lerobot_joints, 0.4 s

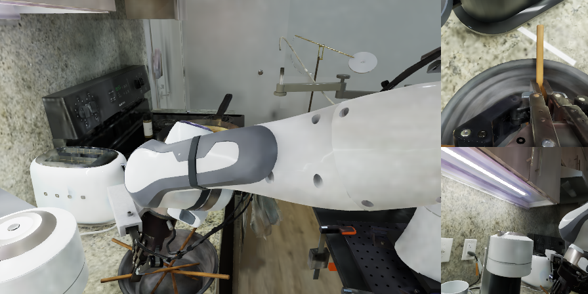R joints 66 70 -66 -113 108 124 92, 662 85 7, 38 23 -89, 52 -85 0, 7. Camera 462 489 491, 4 -91 -41, -100 -5 0
{"j1.pos": 66.1, "j2.pos": 70.2, "j3.pos": -66.3, "j4.pos": -112.9, "j5.pos": 108.2, "j6.pos": 123.9, "j7.pos": 91.9, "grip.pos": 8}

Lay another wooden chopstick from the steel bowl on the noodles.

{"j1.pos": 70.3, "j2.pos": 67.3, "j3.pos": -76.1, "j4.pos": -114.9, "j5.pos": 87.2, "j6.pos": 115.6, "j7.pos": 103.0, "grip.pos": 0}
